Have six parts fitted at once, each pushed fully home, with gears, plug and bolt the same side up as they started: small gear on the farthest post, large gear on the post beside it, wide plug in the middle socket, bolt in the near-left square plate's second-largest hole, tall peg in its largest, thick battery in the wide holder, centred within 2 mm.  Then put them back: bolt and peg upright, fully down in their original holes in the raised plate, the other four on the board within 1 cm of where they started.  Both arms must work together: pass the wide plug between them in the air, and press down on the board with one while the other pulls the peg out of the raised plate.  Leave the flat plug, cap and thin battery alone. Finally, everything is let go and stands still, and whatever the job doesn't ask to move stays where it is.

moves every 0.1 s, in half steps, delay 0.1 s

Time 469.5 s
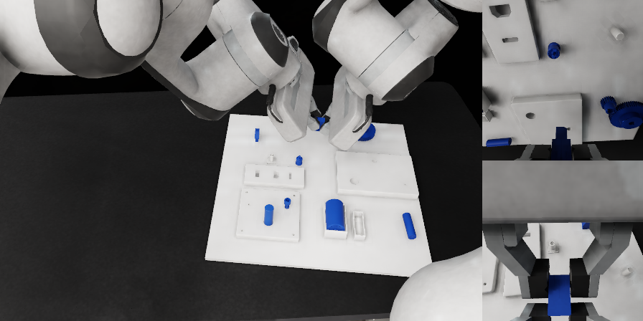C546 R538653420452587510520500598011e568527333 L534650422561578489518500598033e457548339

hold
L502496496
L502494494
L502494494
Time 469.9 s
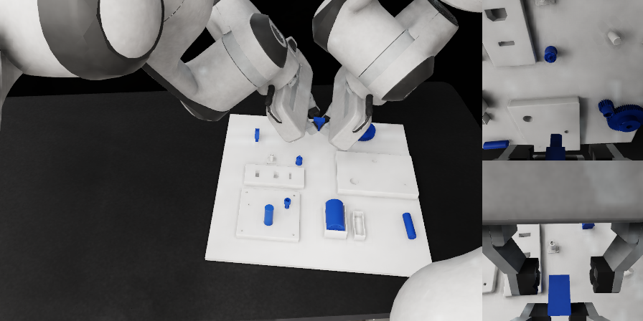C546 R538653420452587510520500598011e569527333 L534651422561578489518500598035e457548339

L502494494
L502494494
R512482499 L488478497
R524464498 L474462500
R552466506500512500490 L446450502504508502500
R575474512500522500490 L420444502506516504500
R565488509500520500490 L422456496504516506500
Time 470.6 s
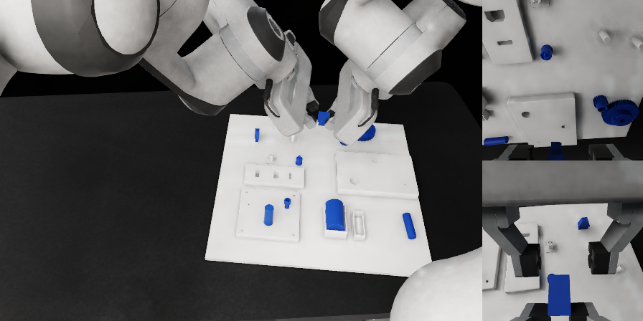C546 R543649422453587512523499597011e569526331 L531646424562578490520497598035e455546338

R565508511500524502490 L409466481505520510500
R563520515500528502490 L404474469507524515500
R564526523500534502490 L399478460509528517500
R570534529502536502490 L398474442509528519500
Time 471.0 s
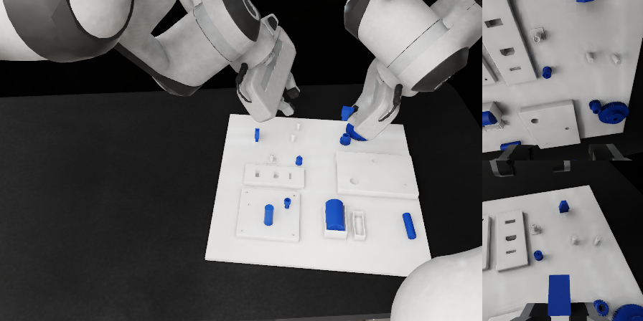C546 R553649423455588517535500594011e571525330 L520642425559580487530493595035e451541336

R572540534502538504490 L399472428509528519500
R573546538502538504490 L402470416508526521500
R575548542502538504490 L403470408508524521500
R575550548504538504490 L403468404510524523500
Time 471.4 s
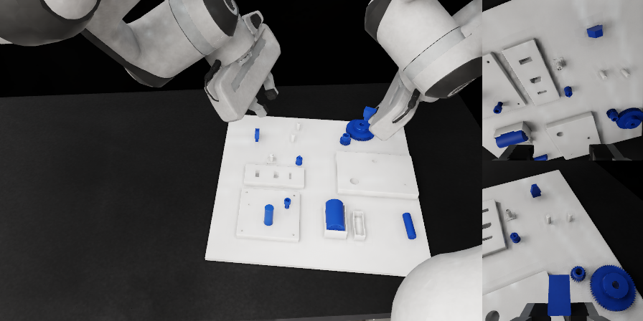C546 R565652425459588524551499586011e574527331 L509639418552584485542490590035e448534330

R574550550504538504490 L401470402510524523500
R563550547504532504490 L401470404510524521500
R553552544502528504490 L401470406510522521500
R543552541502524504490 L401472408510522521500
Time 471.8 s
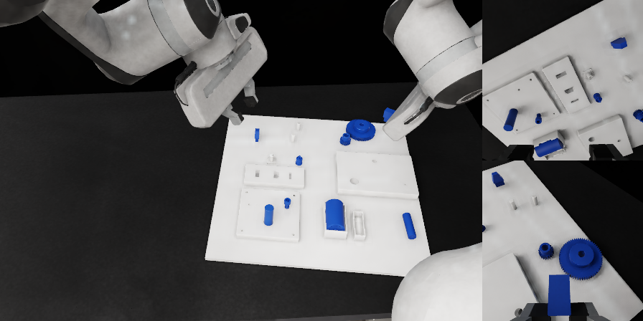C546 R576656429463588531564500577011e578531335 L497634407542589484554489583035e445525319

R531554537502518504490 L401472408512522521524
R522558532504514502490 L401472408512522521524
R514560529504512502490 L401472408512522521513
R510558525504508502490 L403472410514522521500
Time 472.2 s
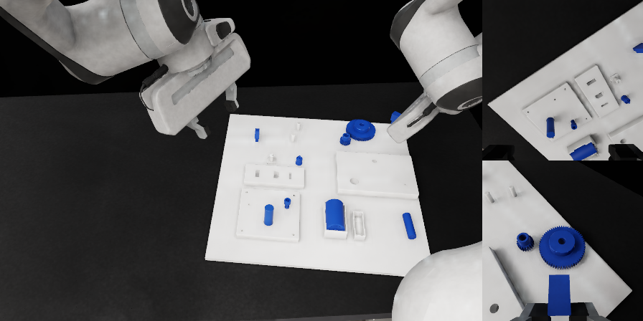C546 R579661431465588532568500573011e581534338 L486631397533593484565490576059e443518308

R506556525504504502490 L403472410515522519500
R504552524506502502490 L402472412515520519500
R504544524506502500490 L402472412515520519500
R504540522506502500490 L402472412515520519500
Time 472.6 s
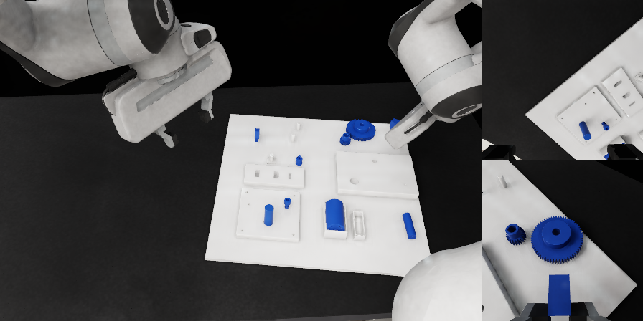C546 R579666431465588532569501572011e582537340 L476628388526596486572490568058e441514297

R502536520506502500490 L405472410515522519500
R503536518506502500490 L405474410515522519500
R503536518506502500490 L405474410515522519500
R503536518506500500490 L404474412517520519500
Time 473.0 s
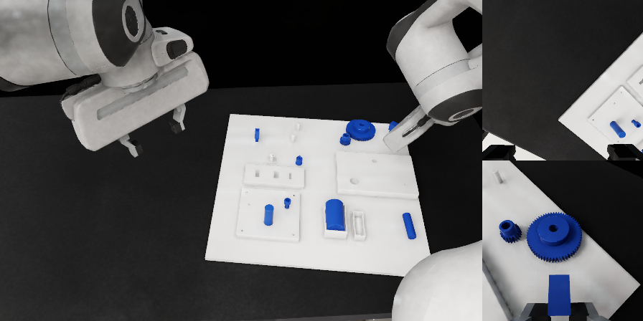C546 R579668432465588532569501572011e583539342 L464624377516598490581493558058e438511282

R505536518506500500490 L406474413517520519500
R505536518506500500490 L410474415517520519500
R505534518506502500490 L418476419515518517500
R505532518506502500490 L429480430513514515500
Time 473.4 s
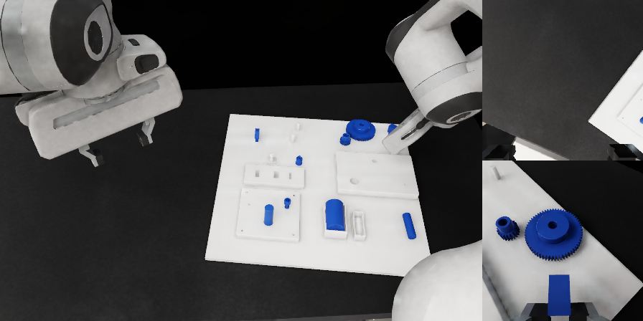C546 R579669432465588532569501572011e583540343 L454620369509599494587495549058e437510270

R505532516506502500490 L439486439511512513500
R503530516506500500490 L446490446509510511500
R503530516506500500490 L452492452507508509500
R505528516506500500490 L455494458505506508500
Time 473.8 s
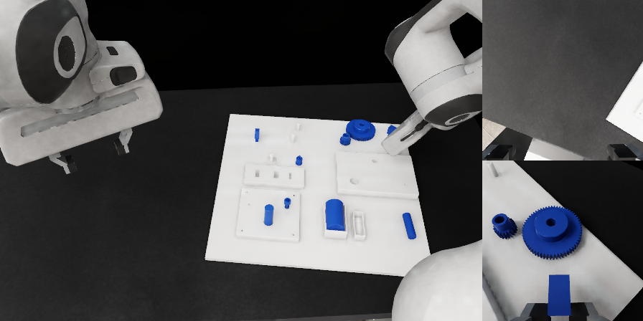C546 R579670432465588532569501572011e584541343 L449618363505600498590496544058e437511260

R505528516506502500490 L459496463505506508500
R505528516506502500490 L463496465503506508500
R503528514506502500490 L466498467503504508500
R503530514 L470498472502502506500
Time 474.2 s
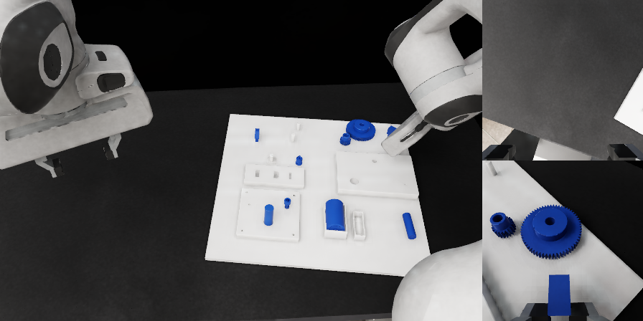C546 R579671432465588533569501572011e584541343 L446617361503600500591497541058e437512256

R503532514 L474500474
R505534514 L476500476
R505536514 L478502478
R505532516 L478502478
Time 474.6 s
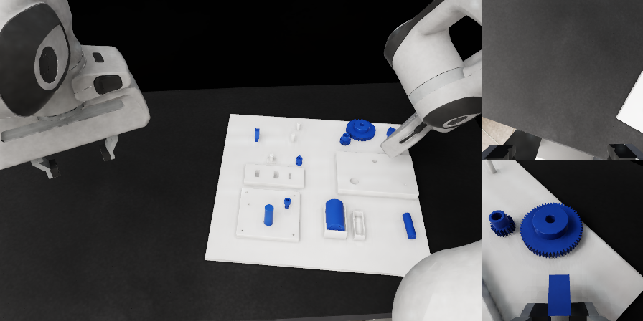C546 R579672432465588533569501572011e584542344 L446617361503600500591497541058e437512254

R503530516 L478502478
R503526516 L481500481
R503524514 L487498485
R503524514 L495496490
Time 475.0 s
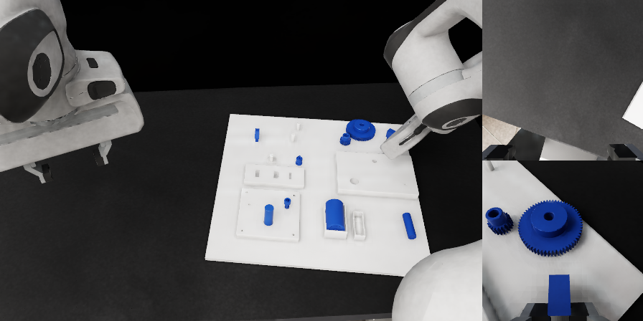C546 R579673432465588533569501572011e585543345 L443618359501600500591499541058e437513252

R505524514 L498498496
R503524512
R503518510 L502502504
R502510506 L502502504
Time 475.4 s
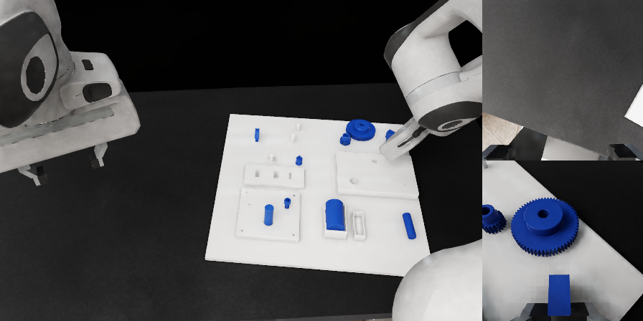C546 R579675434465587535570500571011e585545345 L443617358501600501591499541058e437513250

R500504502 L502502504
R500504498 L502502504
R500504496 L502502504
R498504496 L502502504
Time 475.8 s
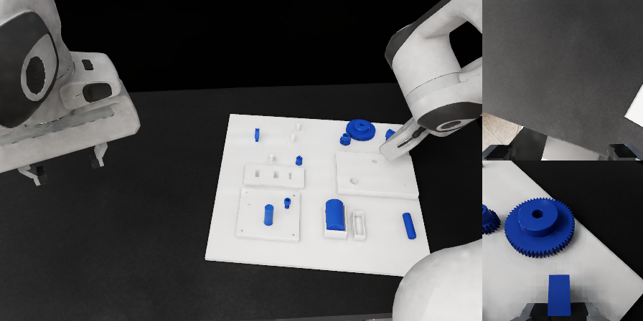C546 R580675435465587535570499571011e586546346 L443617358501600501591499541058e437513250

R500504496 L502502504
R500504496 L502502504
R500504496 L502502504
R500504496 L502502504
R500504496 L502502504
R500504496 L502502504
R498504496 L502502504
R500504496 L502500504
R500504496 L502500504
R500504496 L502498504
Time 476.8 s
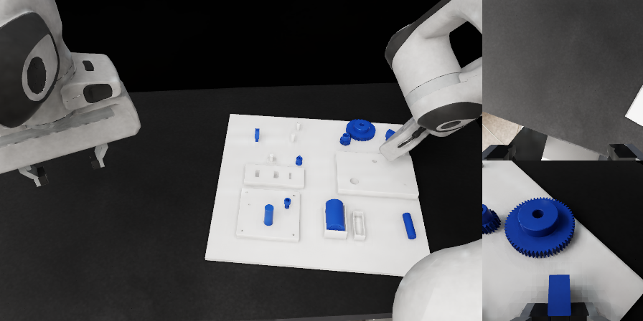C546 R580675435465587535570499572011e586546346 L443617358501600500591499541058e437513251

R500504496
R500504496
R500504496
R500504496
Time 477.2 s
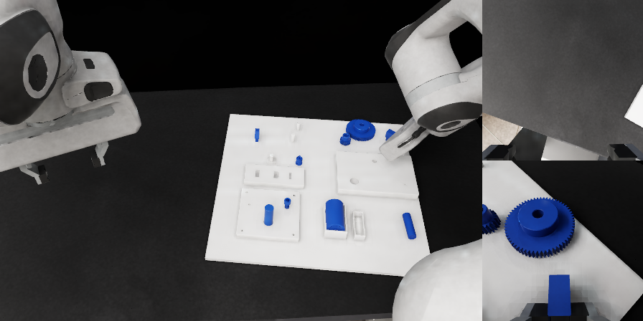C546 R580675435465587535570499572011e586546346 L443617358501600500591499541058e437513251

R500504496
R500500498
R500494500
R500494500498500500519
R500494500498500500519
R500494500498500500518
R502494502
R502490502
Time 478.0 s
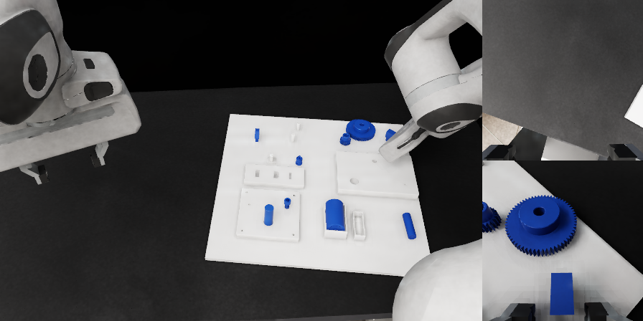C546 R579676434465587535570500572031e586546346 L443617358501600500591499541058e437513251

R502488504
R502490502
R498474498
R497458492
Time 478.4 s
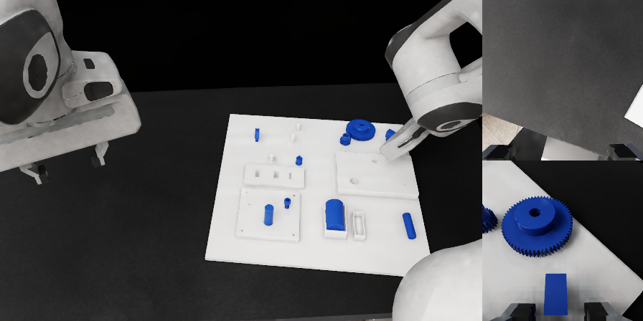C546 R580675435465587535570499571030e586545346 L443617358501600500591499541058e437513251

R495432490
R495410486
R479402466496490496500
R462402447495480492500
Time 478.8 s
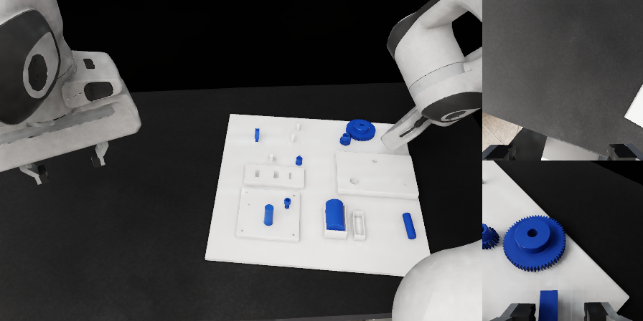C546 R580667437464586536569498572030e583541343 L443617358501600500591499541058e437513251

R440430425493470485500
R426456414493466481500
R432478417493470483500
R434490417493468481500
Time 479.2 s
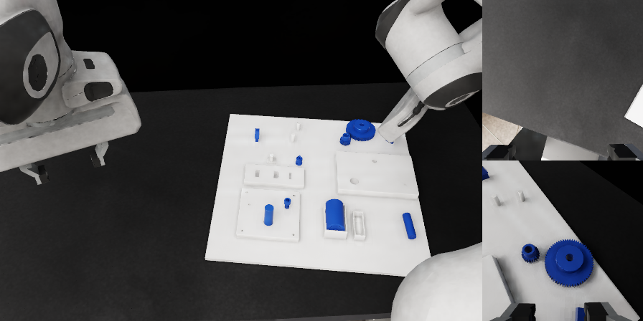C546 R570659430465589529557496582030e577533338 L443617358501600500591499541058e437513251

R438494419496466480500
R449494428495470482500
R446492426498468480500
R442488423498464480500
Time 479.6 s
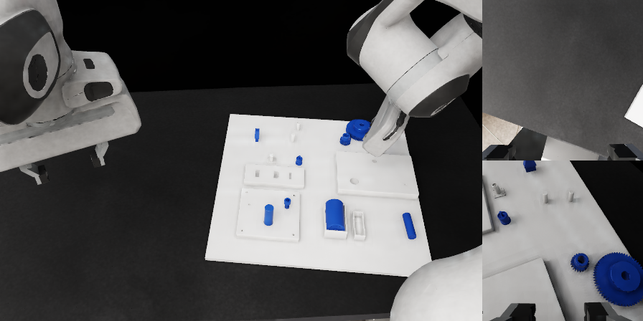C546 R558660421467592521541494591030e571529335 L443617358501600500591499541058e437513251

R449488430500468480500
R446486426500466480528
R444486423498464480528
R453486428497468482517
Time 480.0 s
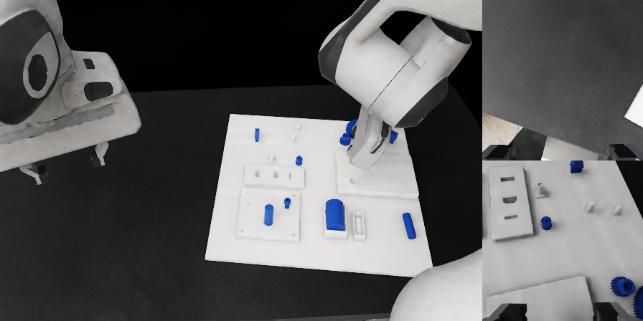C546 R549660414471595515525492597059e566526333 L443617358501600500591499541058e437513251

R449486428498470480500
R446486426500468480500
R451488432499472482500
R447488430499470482500
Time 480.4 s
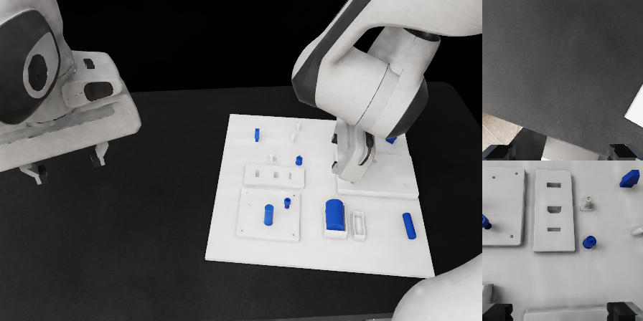C546 R540660406477597509507492599059e560524330 L443617358501600500591499541058e437513251

R445488428500468480500
R455486434501472482500
R449486430501470482500
R445486428502468480500
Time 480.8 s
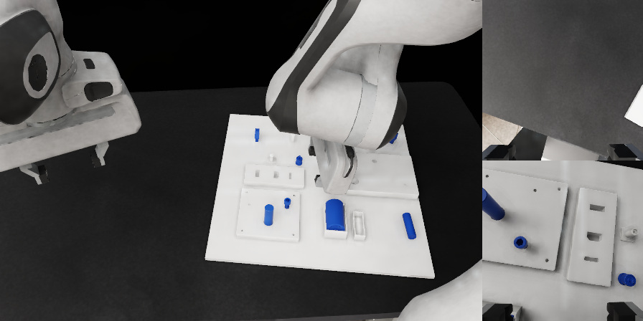C546 R530660398483598505490494599059e555522327 L443617358501600500591499541058e437513251

R455486434501472482500
R449486432499470482500
R447486430499468482500
R455486436499472484500
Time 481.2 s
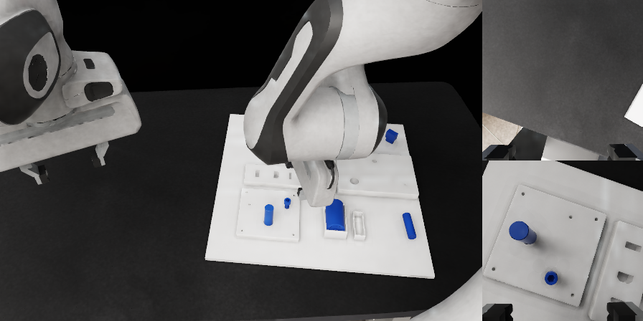C546 R520660390492600502472496596059e550521323 L443617358501600500591499541058e437513251

R453490436499472486500
R453494436497470484500
R472494450499478488500
R489506465499488492500
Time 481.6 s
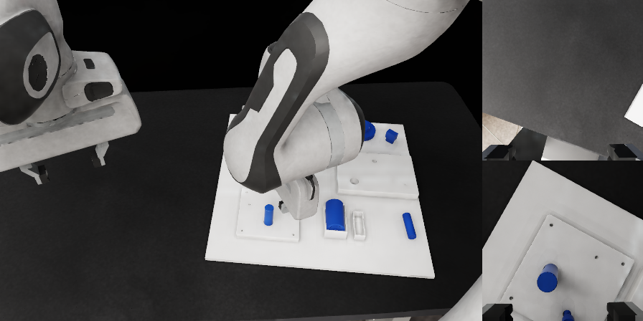C546 R511661383498600500457499590059e546520321 L443617358501600500591499541058e437513251

R504518478500496494500
R513524487
R511532491
R505538492
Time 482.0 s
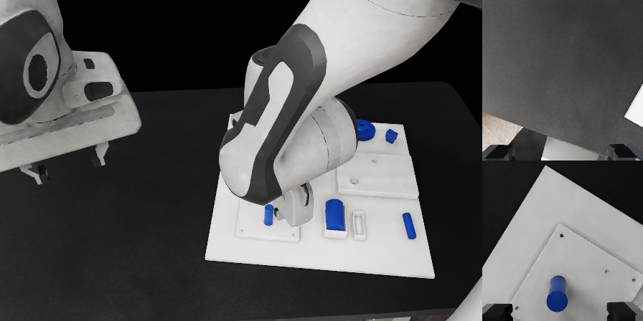C546 R511662382501600500455500590059e544521322 L443617358501600500591499541058e437513251

R500542494
R498542496
R498538498
R496532500
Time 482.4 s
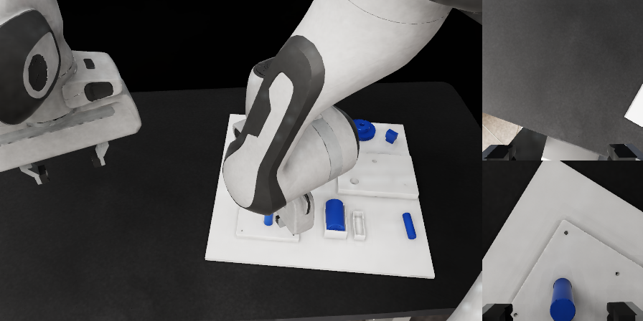C546 R512666381501600500455500590059e543523324 L443617358501600500591499541058e437513251

R496528502
R496528504
R496522502
R496524502
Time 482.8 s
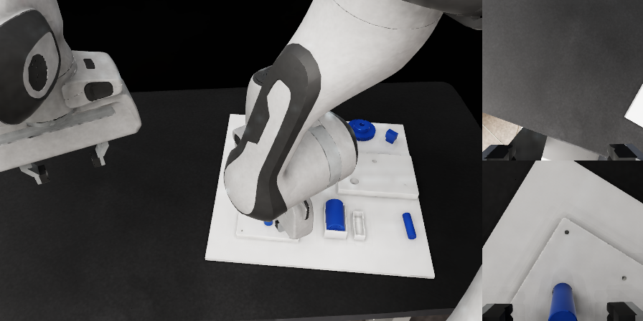C546 R512669381501600500455500590059e542524327 L443617358501600500591499541058e437513251

R496524502
R496520502
R498516502
R498512500
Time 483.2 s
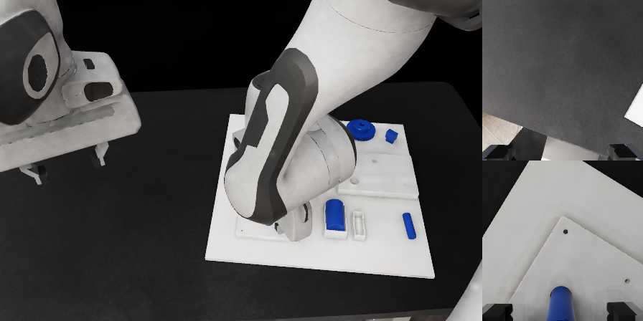C546 R512671381501600500455500590059e541525328 L443617358501600500591499541058e437513251

R498510500
R498510500
R496510500
R498508500
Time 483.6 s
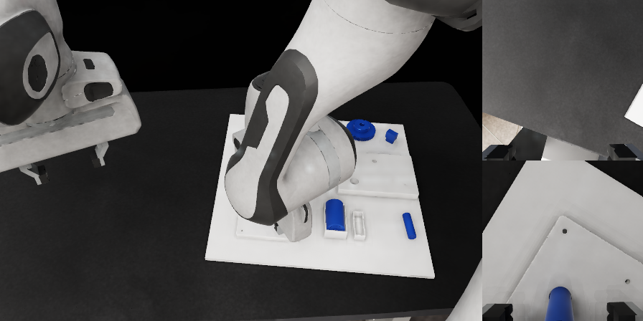C546 R511671381501600500456500590059e541526329 L443617358501600500591499541058e437513251

R498508500
R498504500
hold
hold
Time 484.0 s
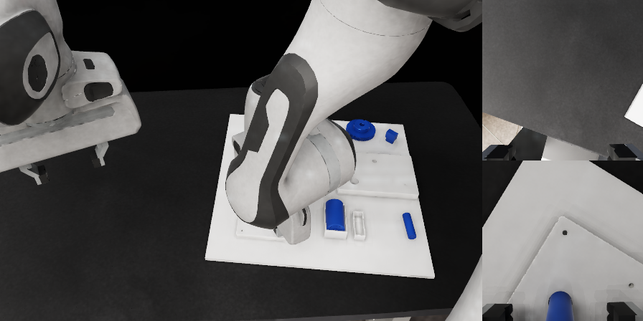C546 R511672381501600501456500590059e541526330 L443617358501600500591499541058e437513251

hold
hold
R502498498500500500460
R502498498500500500460
R502498498500500500460
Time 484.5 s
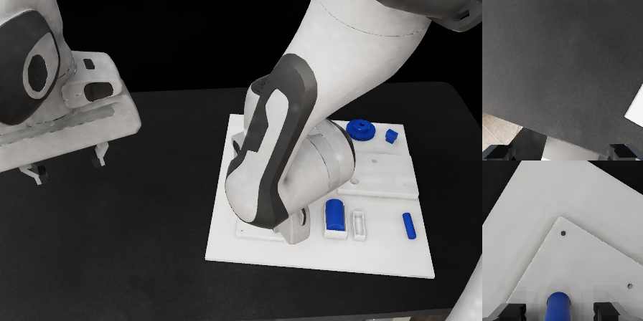C546 R511672381501600501456500590018e541527330 L443617358501600500591499541058e437513251

R502498498500500500479
R502498498500500500485
R500498500500500500485
R500498500500500500485
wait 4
R502480498
R502464496
R504440494
R504414494
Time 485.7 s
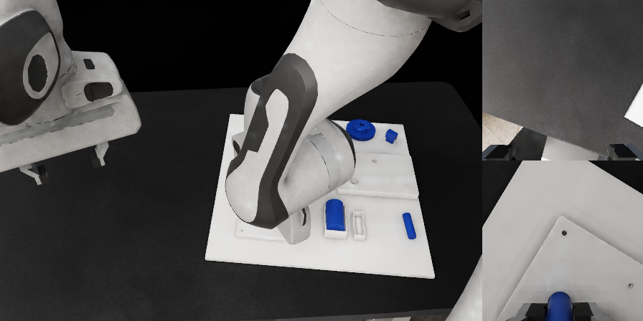C546 R511672381501600500456500590015e542525328 L443617358501600500591499541058e437513251

R530410506498506502490
R557414514494514502490
R564438509492514501490
R577464512490516499490
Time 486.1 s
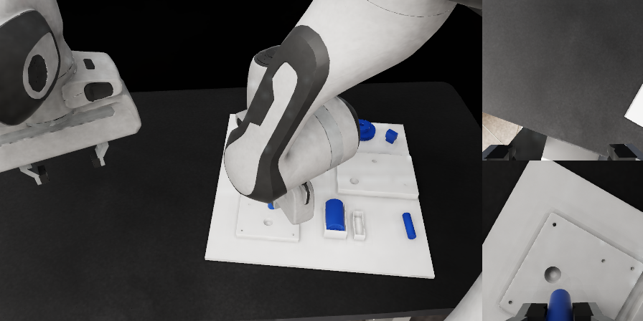C546 R516660386502600500461501592015e546521323 L443617358501600500591499541058e437513251

R579482514488518501490
R583494518486520501490
R561494515488514501490
R562494523490514501490
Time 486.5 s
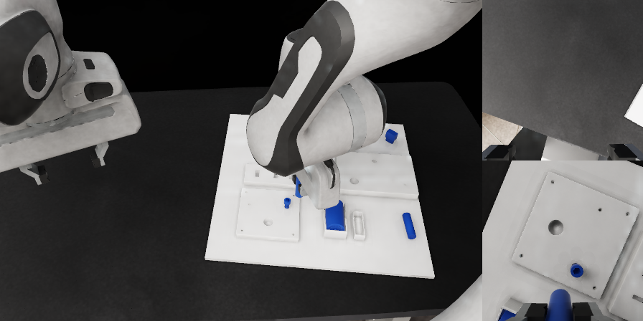C546 R529659389504600495472506596015e550519321 L443617358501600500591499541058e437513251

R564496527488516503490
R574498534486520503490
R556500526488514503490
R560504531488514503490
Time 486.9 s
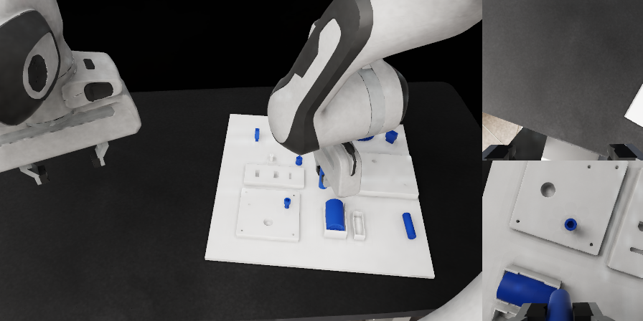C546 R538657393505600492481509598015e553520322 L443617358501600500591499541058e437513251

R562508533488516503490
R567512535486520505490
R567522539488518505490
R559532539488516505490
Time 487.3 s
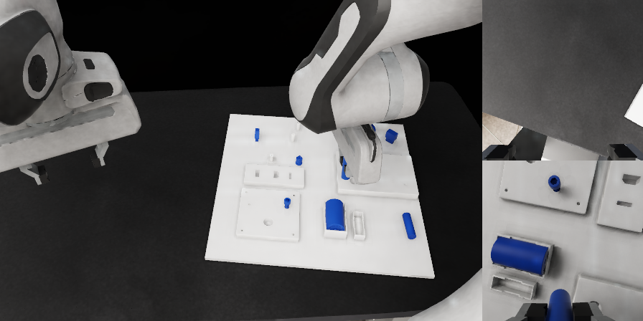C546 R550657398505599487492513599015e556521325 L443617358501600500591499541058e437513251

R534532529490510505490
R512542523491504507490
R497544518493502508490
R493544513493500508490
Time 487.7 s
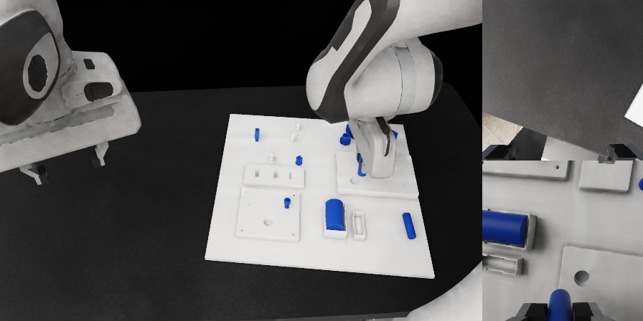C546 R554661401505599485496515599015e557524330 L443617358501600500591499541058e437513251

R493540513495500508490
R493536513497500508490
R493530512497500508490
R493526510499500508490
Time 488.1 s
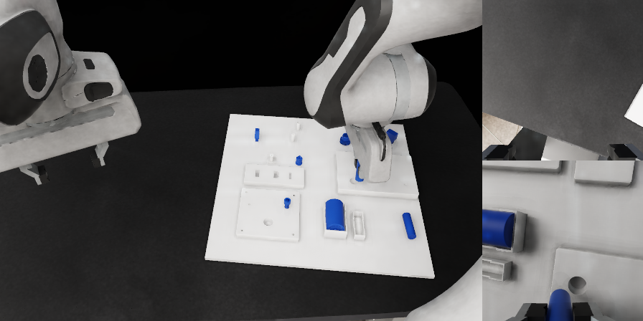C546 R554665403505598483496517598015e557527334 L443617358501600500591499541058e437513251

R493520508499500508490
R493514508499500508490
R494512506499500508490
R494508506499500508490
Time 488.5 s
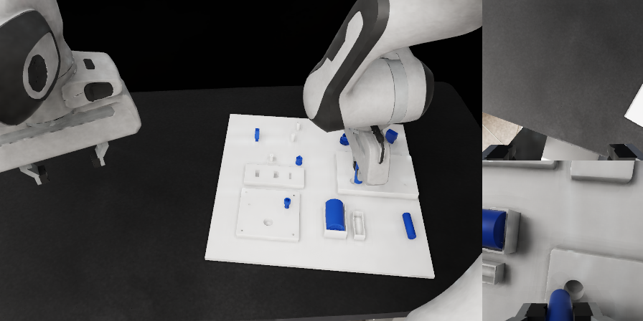C546 R554667403505599484496517599015e557528335 L443617358501600500591499541058e437513251

R494510504499500508490
R494514504497500508490
R494516504498498506490
R496516504
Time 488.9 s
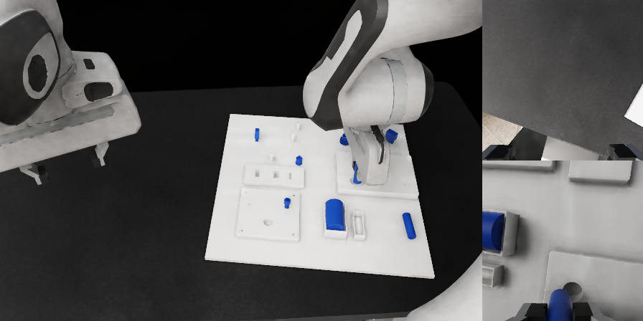C546 R554668403503599483496517598015e557528336 L443617358501600500591499541058e437513251

R496514502
R496512502
R496510502
R496510502
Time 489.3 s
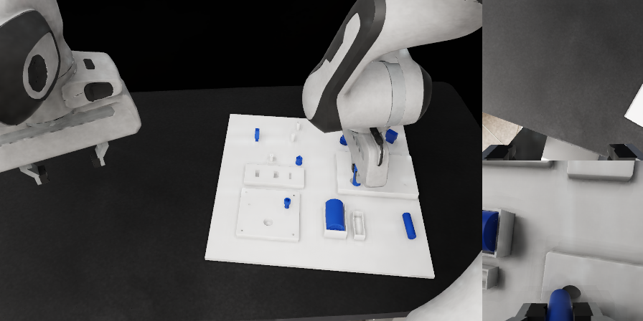C546 R554669403503598483496517598015e556529337 L443617358501600500591499541058e437513251

R496510502
R496510502
R496510502
R496510502
R496510500
R498510500
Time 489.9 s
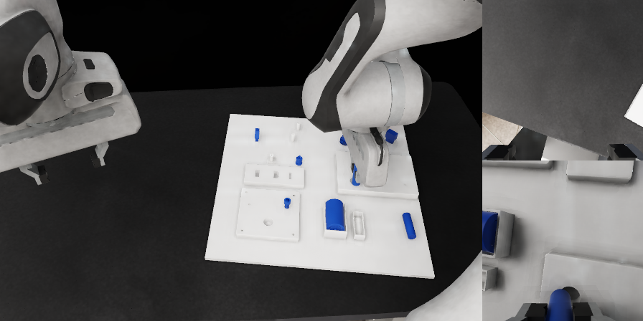C546 R554669404503598483495517598015e557529337 L443617358501600500591499541058e437513251

R498510498
R498508498
R500508498
R498510500
R498510504
R498510506
R497510508
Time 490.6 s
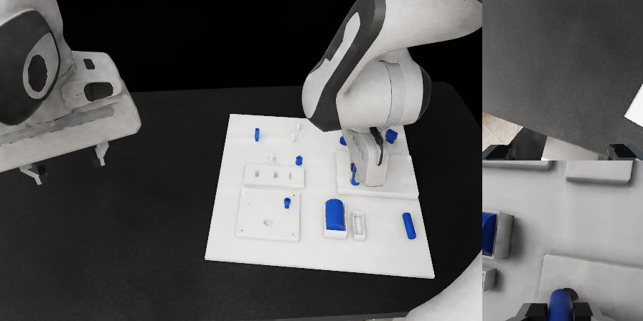C546 R554669404502599483495517598015e557530337 L443617358501600500591499541058e437513251

R497510508
R497510508
R498510506
R498506506
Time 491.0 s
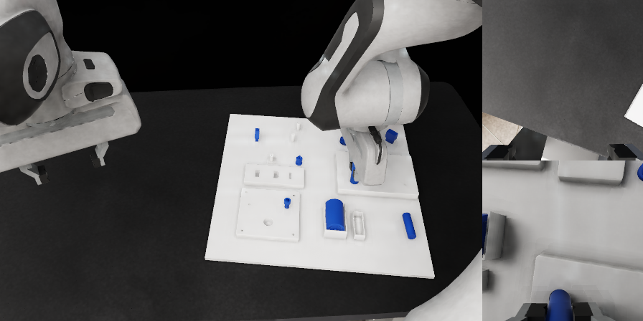C546 R553670405502599483495517598015e557530338 L443617358501600500591499541058e437513251

R497502510
R497502512
R497502512502500500490
R497504512506500500490
R499504510512500501490
R499506508518500501490
R500506506522500502490
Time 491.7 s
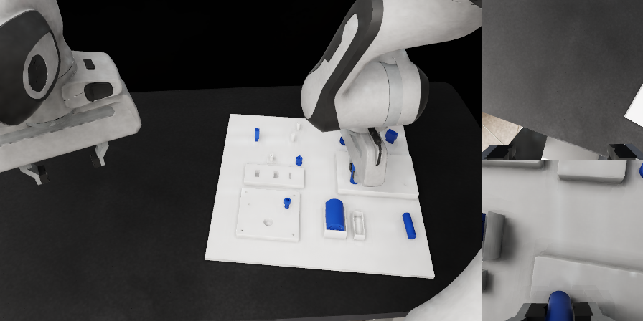C546 R553670405502599484495516599015e557531338 L443617358501600500591499541058e437513251

R500508504524500502490
R500508502520500502490
R500508502516498501490
R500508502512498501490
